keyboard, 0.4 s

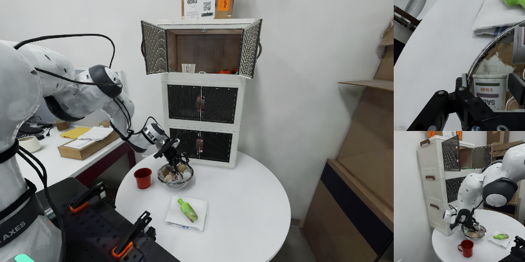R -46 546 695, 66 53 -53, -72 64 -27, 55. Camera 625, 1 39 92, 100 -2 0

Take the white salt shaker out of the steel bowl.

> d4 f4 s3 x1
